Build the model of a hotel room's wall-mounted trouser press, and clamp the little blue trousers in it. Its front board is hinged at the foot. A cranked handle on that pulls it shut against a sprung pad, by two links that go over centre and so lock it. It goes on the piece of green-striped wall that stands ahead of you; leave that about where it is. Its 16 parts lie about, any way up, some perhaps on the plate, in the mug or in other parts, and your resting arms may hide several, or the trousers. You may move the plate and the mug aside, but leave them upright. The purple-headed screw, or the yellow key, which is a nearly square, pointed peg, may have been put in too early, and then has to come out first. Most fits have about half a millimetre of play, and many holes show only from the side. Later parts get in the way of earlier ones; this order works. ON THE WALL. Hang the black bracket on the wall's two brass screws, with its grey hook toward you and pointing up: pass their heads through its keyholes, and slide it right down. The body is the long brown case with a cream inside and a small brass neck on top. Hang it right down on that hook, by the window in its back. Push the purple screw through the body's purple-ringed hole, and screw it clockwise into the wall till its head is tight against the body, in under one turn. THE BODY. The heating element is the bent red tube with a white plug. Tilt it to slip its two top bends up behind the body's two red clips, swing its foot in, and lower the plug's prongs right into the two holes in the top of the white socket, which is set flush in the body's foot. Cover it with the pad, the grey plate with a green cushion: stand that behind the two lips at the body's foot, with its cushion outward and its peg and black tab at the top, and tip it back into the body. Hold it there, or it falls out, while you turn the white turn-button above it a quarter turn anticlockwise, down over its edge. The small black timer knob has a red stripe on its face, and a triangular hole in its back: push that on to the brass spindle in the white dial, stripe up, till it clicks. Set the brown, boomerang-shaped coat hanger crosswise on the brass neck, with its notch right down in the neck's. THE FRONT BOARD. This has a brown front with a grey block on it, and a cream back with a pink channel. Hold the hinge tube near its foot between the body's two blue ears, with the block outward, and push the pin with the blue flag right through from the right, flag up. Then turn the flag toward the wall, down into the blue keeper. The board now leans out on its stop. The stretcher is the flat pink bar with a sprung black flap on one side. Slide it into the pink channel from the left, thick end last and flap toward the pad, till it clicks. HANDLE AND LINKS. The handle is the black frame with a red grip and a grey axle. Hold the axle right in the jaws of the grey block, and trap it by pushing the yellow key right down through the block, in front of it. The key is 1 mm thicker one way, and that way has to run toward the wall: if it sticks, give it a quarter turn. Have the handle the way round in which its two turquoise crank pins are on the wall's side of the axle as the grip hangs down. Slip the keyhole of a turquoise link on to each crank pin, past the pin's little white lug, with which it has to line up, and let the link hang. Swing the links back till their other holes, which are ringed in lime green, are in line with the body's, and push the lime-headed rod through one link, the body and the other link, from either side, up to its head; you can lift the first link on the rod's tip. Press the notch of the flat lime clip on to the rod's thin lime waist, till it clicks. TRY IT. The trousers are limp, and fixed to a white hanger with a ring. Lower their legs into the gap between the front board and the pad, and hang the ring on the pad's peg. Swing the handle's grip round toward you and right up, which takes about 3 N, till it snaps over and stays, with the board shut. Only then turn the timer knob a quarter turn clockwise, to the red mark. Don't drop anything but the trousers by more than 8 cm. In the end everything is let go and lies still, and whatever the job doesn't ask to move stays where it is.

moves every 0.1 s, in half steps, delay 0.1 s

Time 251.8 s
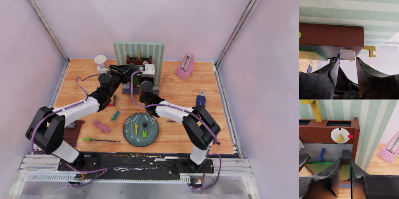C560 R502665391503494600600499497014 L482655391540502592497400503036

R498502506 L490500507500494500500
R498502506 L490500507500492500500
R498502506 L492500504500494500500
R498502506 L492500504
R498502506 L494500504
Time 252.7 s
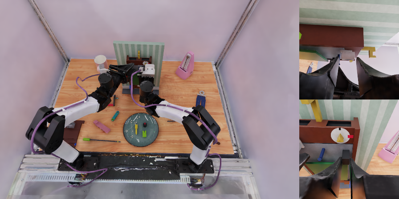C560 R502665391503494600600499497014 L481655391538502592497400503037

R498502506
R498502506
R498502506 L497500488
R498502506 L497500480
R498502506 L494500472
R498502506 L494500472
R498502506 L488496471
R498502506 L486494473
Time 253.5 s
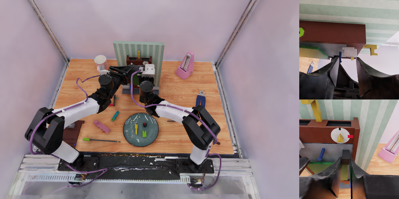C560 R502665391503494600600499497014 L482656389539502592498400504037

R498502506 L486498471
R498502506 L486498471
R498502506 L488498473
R498502506 L489498479
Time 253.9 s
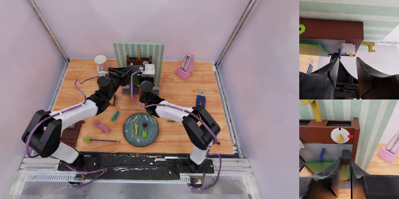C560 R502665391503494600600499497014 L481655387538502592497400503037

R498502506 L491500482
R498502506 L493502486
R498502506 L493504486
R498502506 L493502486
R498502506 L495504486
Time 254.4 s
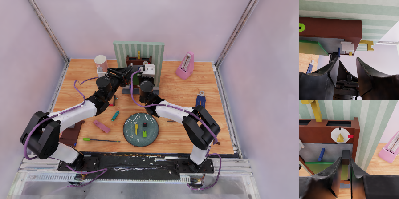C560 R502665391503494600600499497014 L480655386538502592497400503036

R498502506 L495500490
R498502506 L498500494
R498502506
R498502506
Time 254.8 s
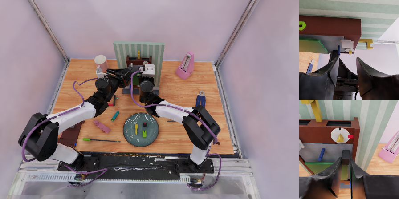C560 R502665391503494600600499497014 L479654384538501592497400503036

R498502506
R498502506
R498502506
R496502502
R494502498498498500490
R494502498
R496502500
R496502498500498500515
R496500498500500500515
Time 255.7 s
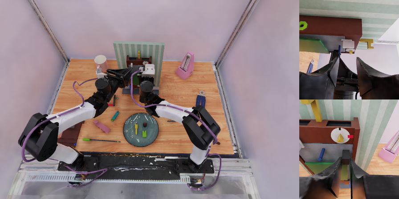C560 R502665391503495600600499497014 L479655384538502592497400503036

R496500498500500500514
R492488498504498508500
R490490497504498508500
R490488497504498508500
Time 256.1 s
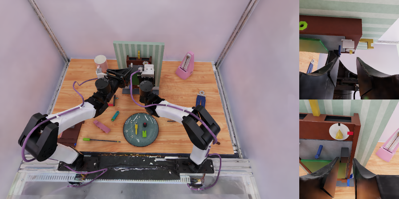C560 R503667391504497600600495496027 L479655384538502592497400503036

R492490498504498508500
R496490500504498508500
R496490500504498508500
R498490500504500506500
R498490500504500506500
R498490500504500506500
R498490500
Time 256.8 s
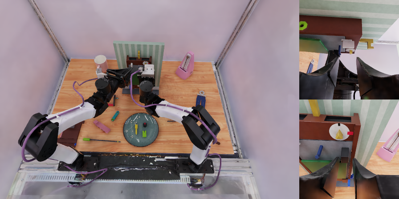C560 R503667391504497600600496496027 L479655384538502592497400503036

R500490500
R500492500
R500494498
hold
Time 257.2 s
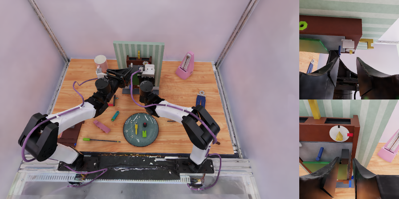C560 R502666391504495600600498496027 L479655384538502592497400503036

hold
hold
R499500482 L482502495507502514500
R498500464 L461506490516502527500
R497502448 L449508483524504539500
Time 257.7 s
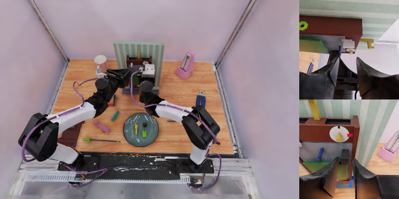C560 R502666391504495600600499496027 L479656384538502592499400503036

R500502434 L439498479531506544500
R508496421494502500500 L443490477535508546500
R511496413490502503500 L448490475535510550500
R513506403478504501500 L454494475535512550500
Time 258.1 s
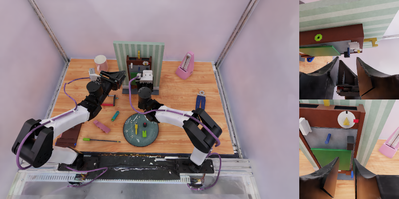C560 R500668382501497600600498498027 L469658382538500592518402492036

R514526399464504500500 L457500476533512550500
R516538421464506494500 L469500480526510539500
R520554431453506491500 L469502480526510541500
R519554439449506491500 L465500478526512543500
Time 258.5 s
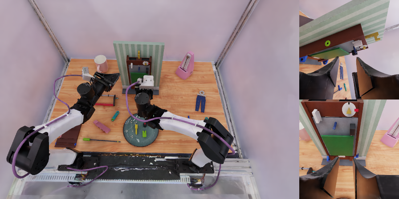C560 R499667370500508600600502500027 L462659379542497591537410480036

R516548437444504493500 L453502477531512546500
R514538433442504495500 L448502475533510550500
R518538435440502495500 L452506471531512552500
R520544437438502494500 L456508470531514552500
